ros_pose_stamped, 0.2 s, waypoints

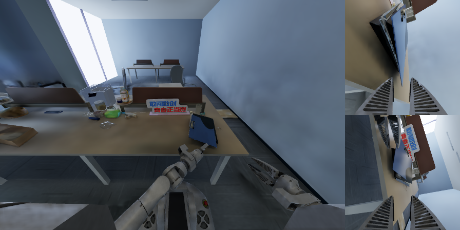R 197 -431 110, 94 23 -24, 29 -20 94, 39. L 335 -205 71, 68 -69 -24, -1 -34 94, 38. Base. Camera -114 23 636, 84 0 -55, 0 -100 0
right_pose: {position: {x: 0.1966, y: -0.4306, z: 0.1099}, orientation: {x: 0.564, y: 0.551, z: 0.530, w: 0.312}}
right_gripper: {position: 0.0386}
left_pose: {position: {x: 0.3355, y: -0.2047, z: 0.0706}, orientation: {x: 0.761, y: 0.207, z: 0.304, w: 0.534}}
left_gripper: {position: 0.0384}
base: {forward: 0.0000, left: 0.0000, turn_left: 0.000}

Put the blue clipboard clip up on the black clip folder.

right_pose: {position: {x: 0.1966, y: -0.4305, z: 0.1099}, orientation: {x: 0.564, y: 0.550, z: 0.530, w: 0.313}}
right_gripper: {position: 0.0395}
left_pose: {position: {x: 0.3290, y: -0.2016, z: 0.0738}, orientation: {x: 0.760, y: 0.206, z: 0.303, w: 0.537}}
left_gripper: {position: 0.0399}
